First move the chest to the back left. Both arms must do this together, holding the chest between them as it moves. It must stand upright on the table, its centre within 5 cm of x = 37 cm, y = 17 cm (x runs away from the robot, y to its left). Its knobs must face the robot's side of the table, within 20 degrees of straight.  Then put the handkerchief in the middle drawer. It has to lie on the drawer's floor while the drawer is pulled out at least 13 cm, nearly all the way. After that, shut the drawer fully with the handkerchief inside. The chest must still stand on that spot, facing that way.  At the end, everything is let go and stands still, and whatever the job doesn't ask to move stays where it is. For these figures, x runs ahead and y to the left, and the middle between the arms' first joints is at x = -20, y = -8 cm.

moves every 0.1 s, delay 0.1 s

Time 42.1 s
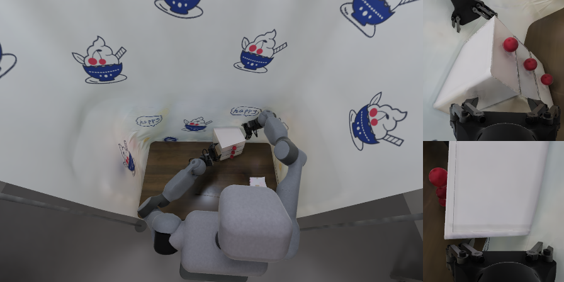C562 R555800428464592517466470589090e591688334 L518801400550552569527567431089e419770286

R443500479497497507500 L451496483498494506500
R440499478497496507500 L449496482498493506500e480494471
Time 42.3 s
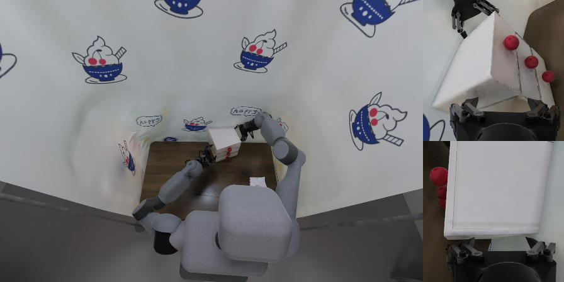C562 R546801425460590515466470589090e590687335 L508801397545555571527567431089e413768282

R440499478497496507500e496506502 L449495482498493507500e484496469
R442499477497498507500e499506501 L449496481498494506500
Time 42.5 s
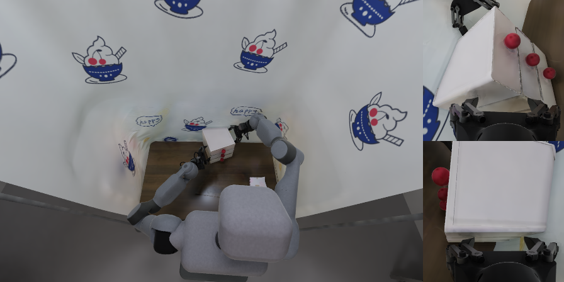C562 R535800422456589513466470589090e588687335 L498801394538558572526567431089e409767277

R441499474496500509500 L446495484499496506500
R444501471496503508500 L445496485499500507500
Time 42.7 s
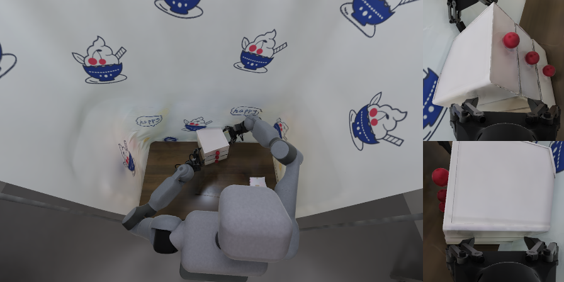C562 R524800419451587512467469589090e588688335 L487801390533561572526568431089e404764272

R445501469497506507500 L443497487498502507500e474476473
R444499466497506508500e507500498 L441497489498503507500e476475472
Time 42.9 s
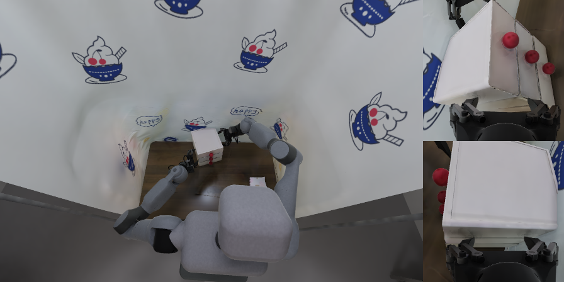C562 R515801415448584513473469591090e588688335 L476801387530563571521568430089e397758267

R444497465497506508500e508505499 L441497489499503507500
R449498467497507508500 L447496491500504507500
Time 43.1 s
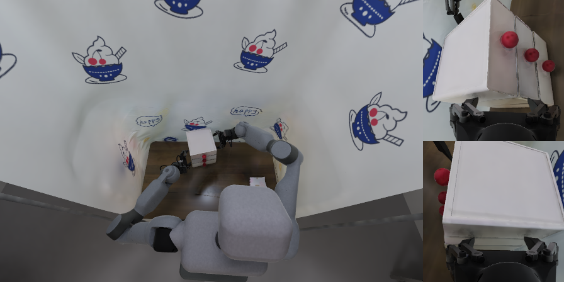C562 R505801410445582515479469593090e589687335 L464801385529566569516568429089e392753262

R454499468498507507500 L453497493500504506500
R466498476499505505500 L468497496500503504500
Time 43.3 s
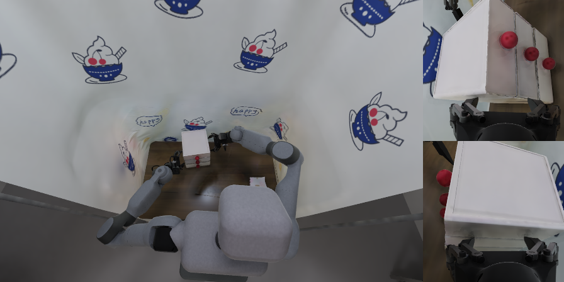C562 R496801406443580518487469594090e590688335 L453801384528567568510569428089e387745258

R475498480498502504500e505509500 L480498498500502502500
R493499489e511509498 L486498498
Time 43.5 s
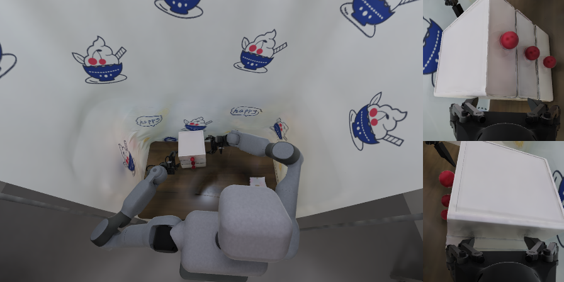C562 R491801403442579520491469595090e590689335 L447801383527568568507569428089e384741257

R504498494 L484498498
R507499497 L488498499
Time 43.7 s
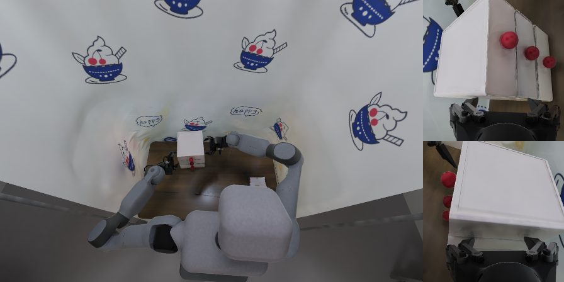C562 R489800401440578520492470595090e592690334 L445801383528568567507569428089e383738256

R505500500 L493499501
L498498501e502504498
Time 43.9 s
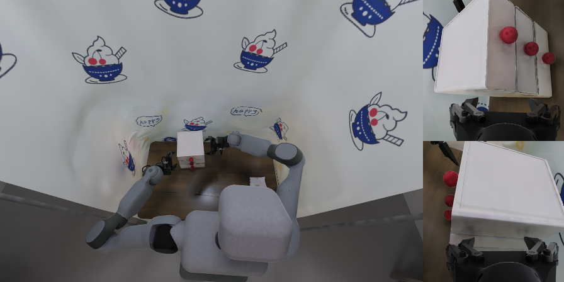C562 R491800401440577519492470595090e593690334 L443801383528568567506569428089e382737255

L499498502
L499498502
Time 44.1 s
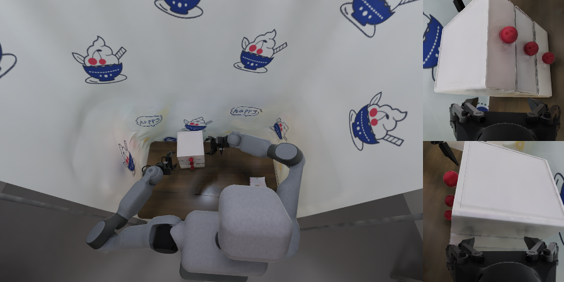C562 R491800401440577519492470595090e593690334 L443801383528568567506569428089e383738255

L498498501
L499498501
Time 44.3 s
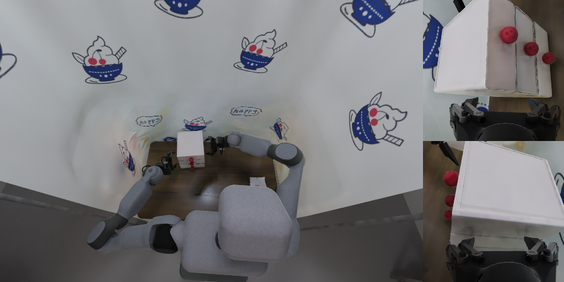C562 R491800401440577519492470595090e593690334 L443801383528568567507569428089e383738254

hold
hold
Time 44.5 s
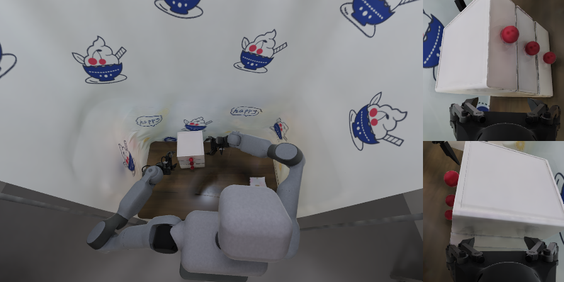C562 R491800401440577519492470595090e593690334 L443800383528568568507569428089e383738254

hold
R511497496 L492499494500498498500
R521495493 L485498488500496495500
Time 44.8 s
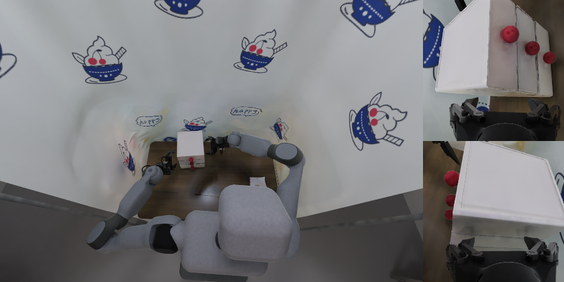C562 R491800400439577519491470595090e594690334 L442800383528568568508569428089e383738254

R544495487499501497500 L483500479500490490500
R559496482498501495500 L485500473500485485500
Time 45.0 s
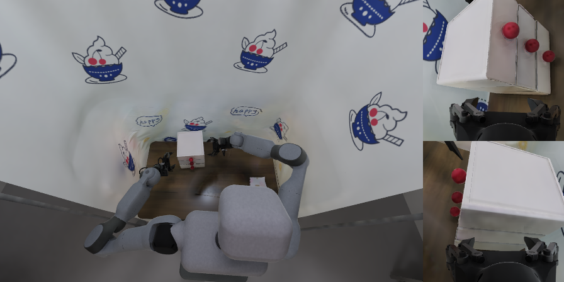C562 R496800397440578518491471595090e598688332 L439799380528566569514568429089e383737249

R568503478495502491491 L495504472499484482491
R568510477493503489491 L501504478500483481491
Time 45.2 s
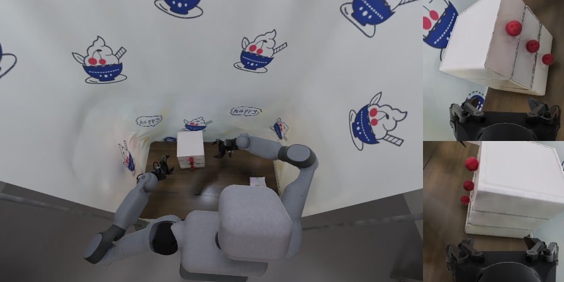C562 R508800393444581516490474596089e605684328 L436800375528564572530565430088e385739240

R565513476493502487488e525489484 L510504483500483481488
R565516476492502486492e521492486 L514505484500483481493
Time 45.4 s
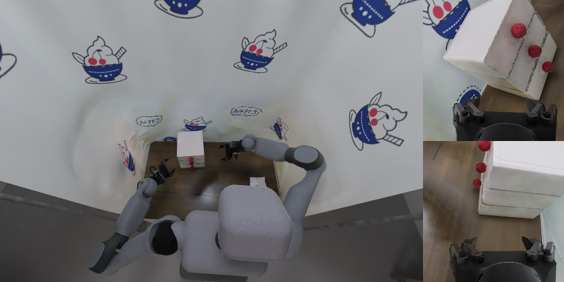C562 R522802387451587512489480597082e610681325 L437801371527560575547559435081e391744231

R562516475492502487490 L520503488500483481491
R563517475492502486493 L524505490500483481494
